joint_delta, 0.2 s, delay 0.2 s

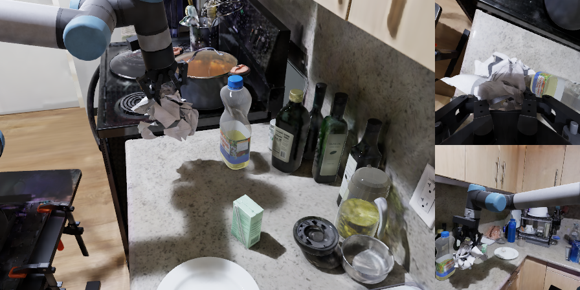R joints -179 -89 99 -107 -85 244, 523 162 242, 11 9 -99, 89 44 14, 40. Camera 578 -691 719, 7 80 -60, 100 -9 0

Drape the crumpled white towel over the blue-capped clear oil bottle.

R534548304689461696461
